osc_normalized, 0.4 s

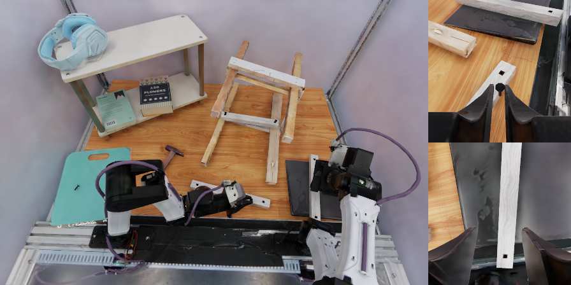R 163 -354 127, 56 -10 -82, -17 -99 0, 55. L 122 -116 81, 29 -95 -9, -96 -29 -1, 9. Camera -173 15 846, 57 -1 -82, 3 -100 3

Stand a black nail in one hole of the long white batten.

[0.000, 0.000, 0.000, 0.000, 0.000, 0.000, -0.19, 0.059, -0.209, 0.000, -0.019, -0.020, -0.005, 1.00]
